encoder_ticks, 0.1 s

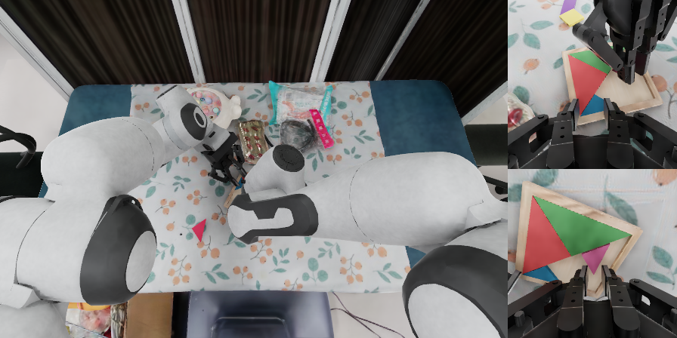R joints -13 32 35 -134 1 167 64, 481 8 28, 1 32 -95, -100 5 0, 18. L joints -9 46 -2 -93 -36 113 95, 565 21 30, -40 -51 -76, -78 62 0, 30. Camera 226 -21 840, 41 -1 -91, -2 -100 0
1900,2409,2444,526,2057,3947,2772,18,1951,2577,2022,996,1637,3330,3131,30

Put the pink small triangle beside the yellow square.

1902,2413,2441,530,2056,3947,2772,18,1949,2583,2022,996,1635,3338,3132,30
